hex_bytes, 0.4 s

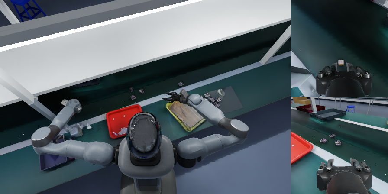R 136 1241 718, -67 57 47, 57 0 82, 53. L -667 1324 605, -41 89 21, 46 0 89, 31. Camera 1362, -2 87 50, 100 2 0

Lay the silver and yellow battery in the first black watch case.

8008008008008008007AE81B7F282D8397F57C3B01
